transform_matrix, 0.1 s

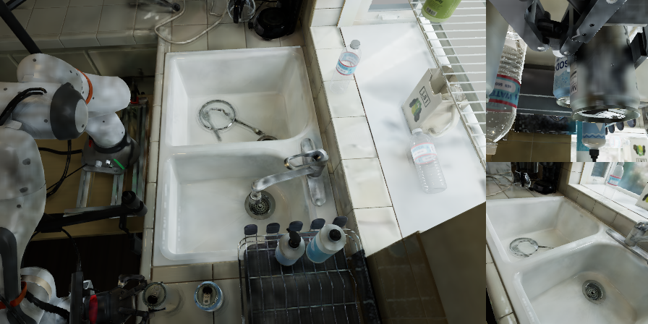R 223 -560 110, 99 12 -9, -12 99 -2, 52. Camera 418 -627 931, 4 45 -89, 100 -9 0
matrix: -0.083 -0.118 0.990 0.223 -0.030 0.993 0.116 -0.560 -0.996 -0.020 -0.086 0.110; gripper: 0.052

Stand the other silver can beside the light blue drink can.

matrix: -0.076 -0.086 0.993 0.224 -0.008 0.996 0.085 -0.564 -0.997 -0.002 -0.077 0.101
